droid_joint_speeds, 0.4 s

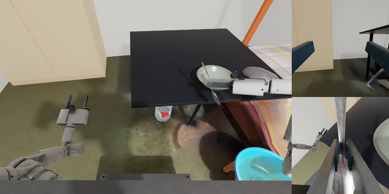R joints -68 67 115 -99 81 100 -24, 516 -291 853, 46 80 -39, 67 -60 -44, 12. L joints -111 -93 114 -12 -26 -71 9, 645 425 624, 97 0 24, 0 -100 0, 94. Torso joints 18. Base. Camera 62 -1 1282, 66 0 -75, 0 -100 0

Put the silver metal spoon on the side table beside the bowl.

[0.10, 0.02, -0.12, 0.11, -0.11, -0.02, 0.02, 1.00, 0.00, 0.00, 0.00, 0.00, 0.00, 0.00, 0.00, 0.00, 0.000, 0.000, 0.000, -0.006]
